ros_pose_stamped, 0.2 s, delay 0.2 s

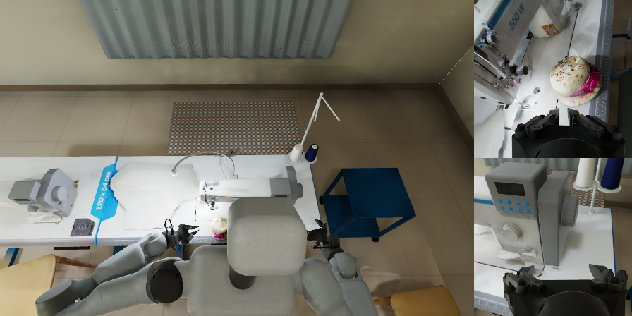R 286 -334 177, 76 21 -62, 26 -96 -1, 89. L 287 194 102, 46 -54 -71, -88 -21 -42, 15. Camera -116 31 1414, 53 -3 -85, -2 -100 2
right_pose: {position: {x: 0.2859, y: -0.3340, z: 0.1767}, orientation: {x: -0.892, y: -0.118, z: -0.432, w: 0.062}}
right_gripper: {position: 0.0894}
left_pose: {position: {x: 0.2867, y: 0.1940, z: 0.1020}, orientation: {x: 0.678, y: -0.628, z: 0.380, w: 0.044}}
left_gripper: {position: 0.0148}

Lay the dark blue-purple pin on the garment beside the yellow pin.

left_pose: {position: {x: 0.2834, y: 0.1450, z: 0.0986}, orientation: {x: 0.737, y: -0.520, z: 0.422, w: 0.094}}
left_gripper: {position: 0.0155}
